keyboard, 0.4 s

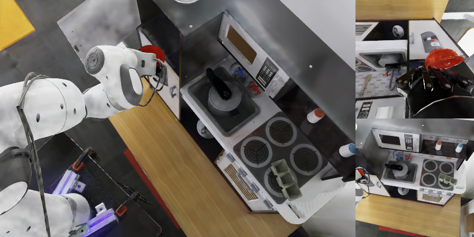R -66 923 497, 42 82 40, -61 -7 79, 9. Camera 1056, 0 95 31, 100 0 0

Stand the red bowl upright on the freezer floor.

> a5 f8 w23 i1 e4 l2 x9
